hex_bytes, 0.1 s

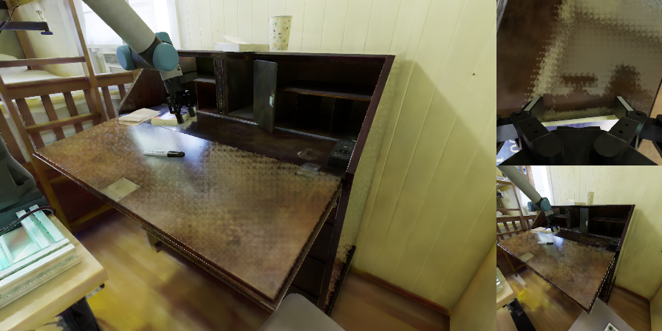R -243 279 928, 23 97 -7, -28 0 -96, 85. Camera 296, 0 47 88, 100 1 0

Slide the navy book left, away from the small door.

7D18277F37E07F7878001
